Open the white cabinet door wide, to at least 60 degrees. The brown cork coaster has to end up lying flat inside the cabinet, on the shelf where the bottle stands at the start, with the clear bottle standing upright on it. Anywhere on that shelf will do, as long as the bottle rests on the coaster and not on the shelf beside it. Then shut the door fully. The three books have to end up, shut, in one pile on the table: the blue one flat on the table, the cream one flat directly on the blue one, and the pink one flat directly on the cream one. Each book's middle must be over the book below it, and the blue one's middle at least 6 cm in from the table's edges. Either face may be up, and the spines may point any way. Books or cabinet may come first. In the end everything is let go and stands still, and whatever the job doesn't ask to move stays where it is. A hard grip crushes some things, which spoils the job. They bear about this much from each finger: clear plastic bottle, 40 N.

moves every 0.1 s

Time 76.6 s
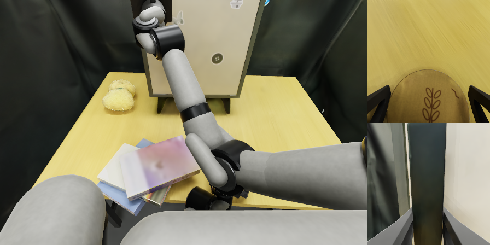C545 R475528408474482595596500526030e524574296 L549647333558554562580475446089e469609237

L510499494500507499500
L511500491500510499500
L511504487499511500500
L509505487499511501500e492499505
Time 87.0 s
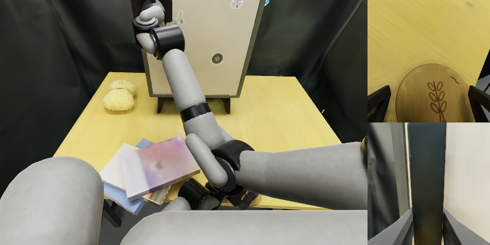C545 R475528408474482595596500526030e524574296 L555648322578555530550474417089e457606248

L503497508502499497500
L502498507
L501500506
L501499505
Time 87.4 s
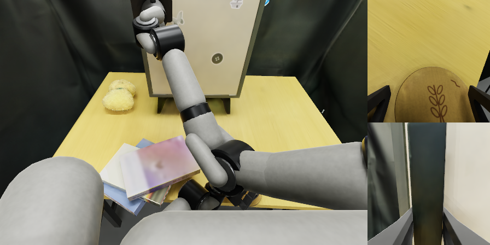C545 R475528408474482595596500526030e524574296 L556648322579553531549474417089e457606248

L501499504
L502498502
L502499500
L503499498
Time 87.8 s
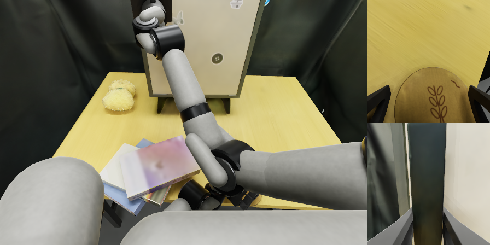C545 R475528408474482595596500526030e524574296 L556649322579553531550475417089e458606248

L505498495
L506498493
L506498491
L507498490
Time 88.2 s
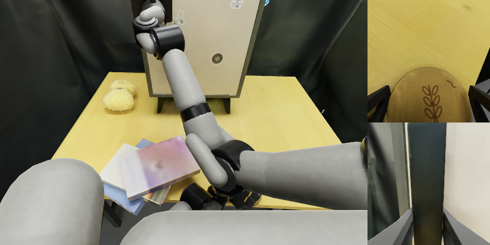C545 R475528408474482595596500526030e524574296 L558649320578553532550476417090e458606247

L506498491
L506498491
L505498492
L505498492
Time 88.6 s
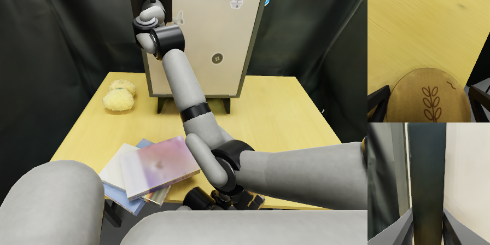C545 R475528408474482595596500526030e524574296 L559649317579553532550475417090e459606245

L504498493
L504498494
L503498496
L502498498
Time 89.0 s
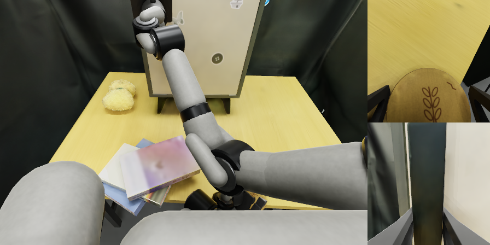C545 R475528408474482595596500526030e524574296 L560648316579553532550475417090e459606244

L501498499
L501498499
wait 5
L500494502
L499489503
L499485505
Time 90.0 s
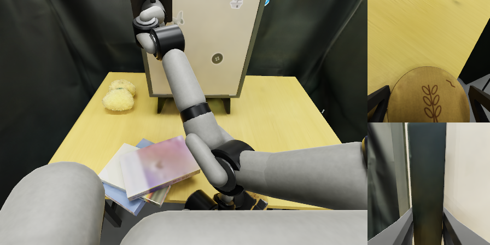C545 R475528408474482595596500526030e524574296 L560648314578555530550474417090e458606244

L499483509
L492480503500500497500
L485480496499501496500
L480482492496500495500
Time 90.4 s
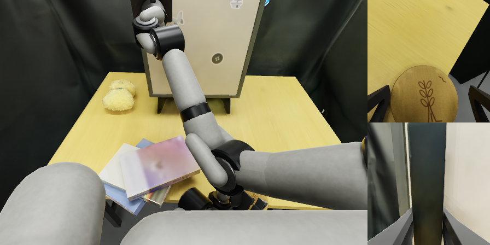C545 R475528408474482595596500526030e524574296 L558643312580553528548471417090e455605243

L481486489493500494500
L485486488492498492500
L487487490492496492500
L489490490490495491500e488494488
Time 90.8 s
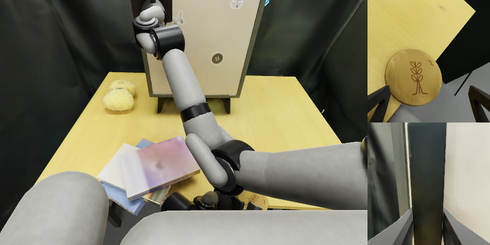C545 R475528408474482595596500526030e524574296 L551640305584549523547456423090e449603235

L491490492489494491500e489495490
L490492498489491491500
L493491499489490490500
L494495498487490490500
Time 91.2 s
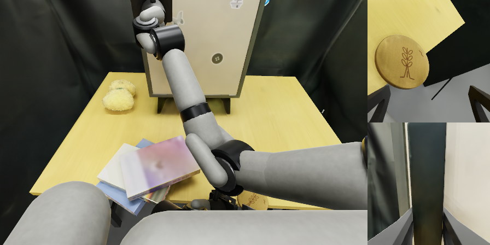C545 R475528408474482595596500526030e524574296 L548639299588542522546434441090e448601228

L495496500486489489500e500498488
L495498504486488489500e500499492
L494502506487489489500
L493506509486488489500
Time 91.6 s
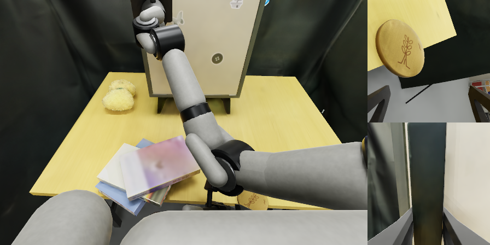C545 R475528408474482595596500526030e524574296 L546639297591535524542418461090e448601224

L495505511486488487500
L495505515486488486500e504502500
L493507517487488485500e501502505
L491509520490491488500
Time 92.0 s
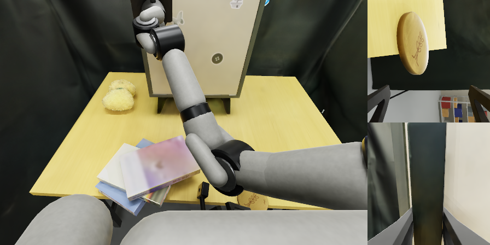C545 R475528408474482595596500526030e524574296 L545645297593523530527404491090e451602221

L491509521492492490500
L494504521496494492500
L496501519499496494500
L496498517501497497500
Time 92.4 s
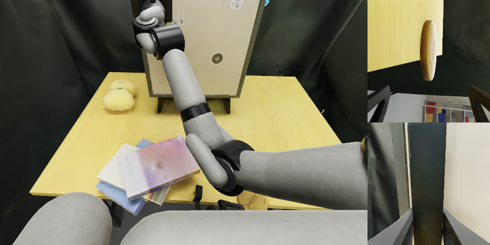C545 R475528408474482595596500526030e524574296 L543649300593518533518402501090e453603223

L497495515502497499500
L498493512502498499500
L498494511
L497494512502498500500
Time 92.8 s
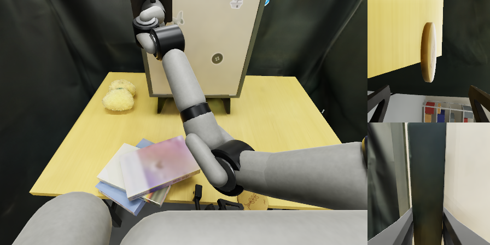C545 R475528408474482595596500526030e524574296 L543649301593517533518402501090e453603223

L497494512502498500500
L498496509
L499497506
L499498504
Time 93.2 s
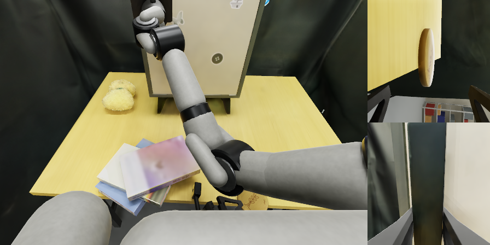C545 R475528408474482595596500526030e524574296 L543648303593516534517401500090e453603224

L499499503
hold
hold
hold
hold
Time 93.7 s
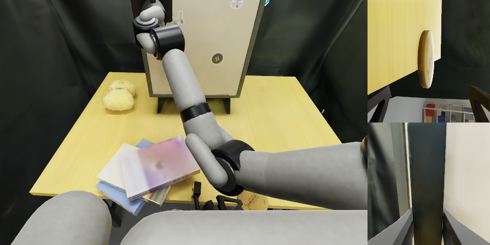C545 R475528408474482595596500526030e524574296 L542648303592516534517402500090e453603224

L502500501500499500466
L504500501500499500466
L510501500500500500481
L514502499
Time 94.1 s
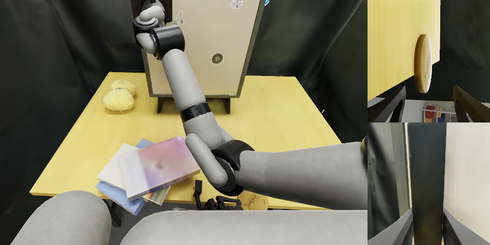C545 R475528408474482595596500526030e524574296 L544647305592516536517401500054e455604224

L517503499
L517504500
L517503500
L516503500
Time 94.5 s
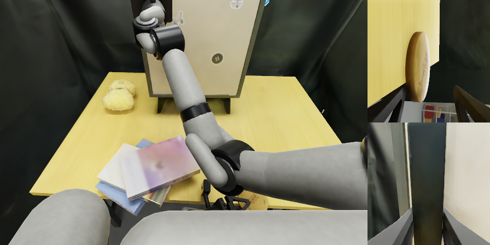C545 R475528408474482595596500526030e524574296 L551647305592516535517401500055e459606225

L511504500
L508503499
L504503498
L503503497
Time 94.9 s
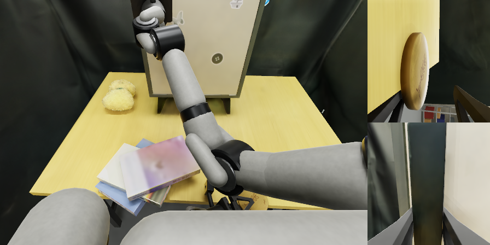C545 R475528408474482595596500526030e524574296 L553647306592515536517401500055e461606226

L502504497
L502504497
L502503497
L502503497
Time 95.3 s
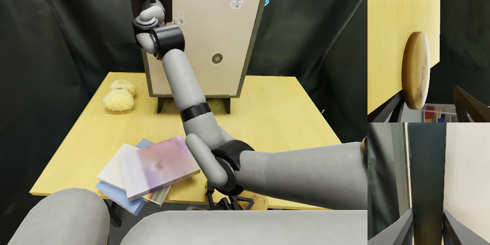C545 R475528408474482595596500526030e524574296 L553648305592516535517401500055e461606226

L501502498
hold
hold
hold
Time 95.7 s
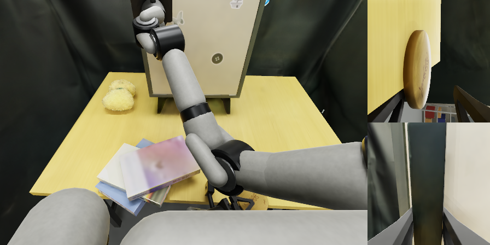C545 R475528408474482595596500526030e524574296 L553648305592516535517402500055e461606226

L500500499500500500460
L500500500500500500460
L500500500500500500460
L500500499500500500480
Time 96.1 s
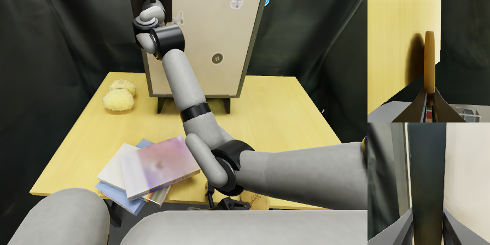C545 R475528408474482595596500526030e524574296 L553648305592516535517402500003e461606226

hold
hold
hold
L500500500500500500493
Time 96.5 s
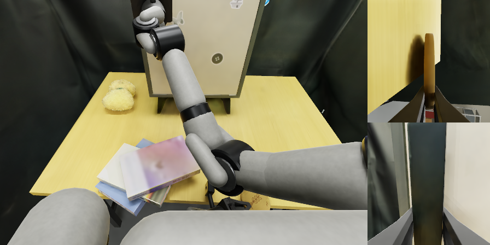C545 R475528408474482595596500526030e524574296 L554648305592516535518402500009e461606226

L500500500500500500492
L500500500500500500492
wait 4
Re501498499 L500497500e500497500
Re501497499 L500494500e500494500
Re502495498 L500492500e500491500
Re502494498 L500489500e500489500
Re502494498 L501489500e501489500
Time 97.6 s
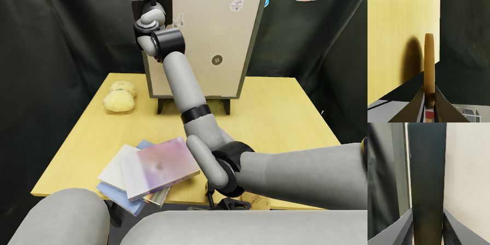C545 R473531407474483595596500527030e522576295 L551649305592517535518402500009e459607225

Re502494498 L500489500e500489500
Re502494497 L500490501e500489501
Re502494497 L500489501e500489501
Re502494497 L500490500e501489500
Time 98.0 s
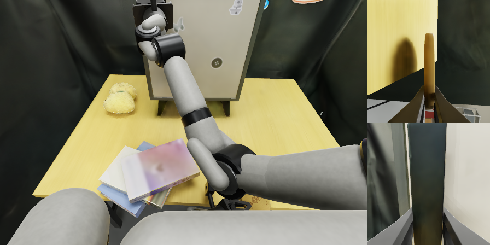C545 R474532405475483595597500525030e521576292 L550648301593517534518402499009e457607223

Re502493497 L500489500e501488500
Re502494497 L500490500e501489500
Re502493497 L500489500e500489500
Re502494497 L500491500e500489501
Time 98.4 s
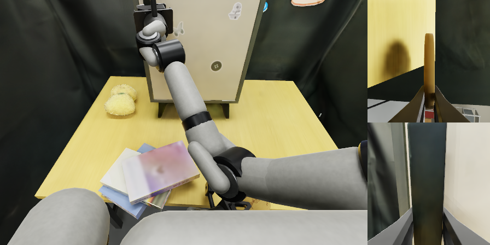C546 R472539403474483595597500526030e521581289 L550652300592517535518402500009e457610221

Re502494497 L500490500e500489501
Re502494497 L500490500e500489500
Re502493497 L500489500e500489500
Re502494497 L500490500e501489500
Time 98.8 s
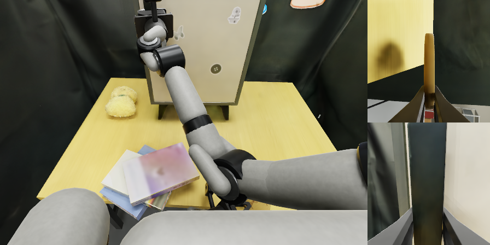C546 R473540410474483595596500526030e523580295 L551649307592517535518402500009e458608228

Re502493497 L500489500e500489500
Re502493497 L500490500e500489500
Re502493497 L500489500e500489500
Re502493497 L500490499e500489500
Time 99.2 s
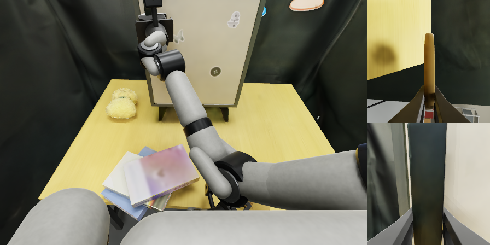C546 R474538407474483595597500526030e524576291 L552644304592517535518402500009e459602225

Re502493498 L500489500e500489500
Re502494498 L500491500e501490500
Re501495498 L500493500e500492500
Re501497499 L500497499e500495501
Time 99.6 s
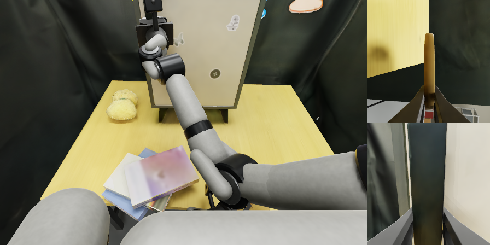C546 R476544408474483595596500526030e527581292 L554648305592516535518402499009e461607226

Re501498499 L500498500e501497501
Re501498499 Le501497500
Re500498499 Le501497500
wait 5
R500499496500498500490 L496497499
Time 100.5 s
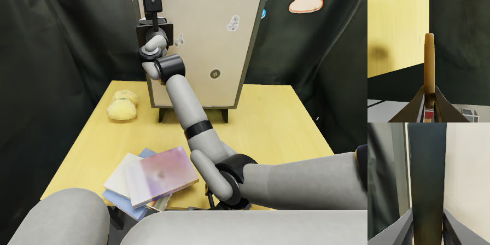C546 R476544407474482595596500526030e527581292 L554648305592516535518402499009e461607226

R501499492501497500490 L493494499
R503500484501495500490 L482490500500500502492
R504500479502493500490 L473488499500500503492
R507500472503490501490 L463483500501500503492
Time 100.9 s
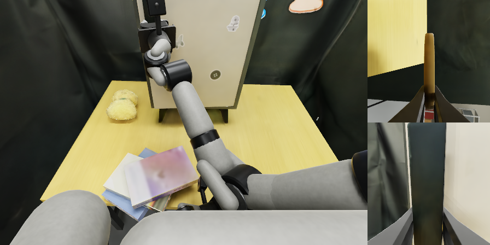C546 R476544400465480592594500535030e531588288 L545642306592517536519402499009e455604224

R509501467503488501490 L457481498500500503492
R513501462504486502490 L449479500500499504492
R515501458504484502490 L446479501500498504492e455474495
R517501457504484502490 L447481502501498503492e455471497
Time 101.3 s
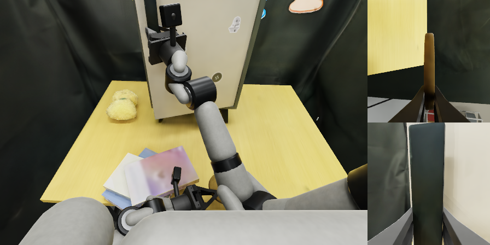C546 R480544384447474581583500555030e541598279 L524633308590521539523403498009e441597220

R519501458503484502490 L448483505501497502492
R521501461502484501490 L451484508501495501492
R523501463502484501490 L455484508501495500492
R523500466502486502490 L458486509502495499492
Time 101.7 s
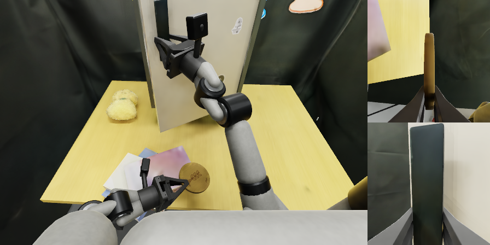C546 R488544368430470565568500573030e552605269 L502626314586522547526403497009e432589218

R524500469502487502490 L460487510502495498492
R522501473501489501490 L462489513501494498492
R522501476501490501490 L462490517502493499492e511507495
R522500479501491501490 L465489520503493498492e515512498
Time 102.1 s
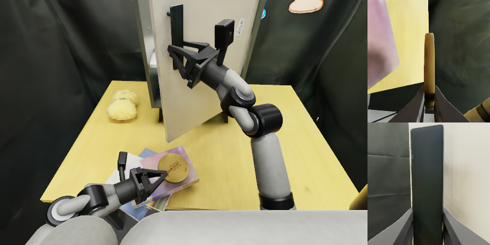C546 R495544358421467552555500583030e558608262 L489622318583520553526403497009e432588215

R522501480500492500490 L466487524503491497492
R523500481500492500490 L469484527504491497492
R524503482501491497490 L473485527504492498492e511512510
R527503482501491497490 L476486529504491498492e514516512
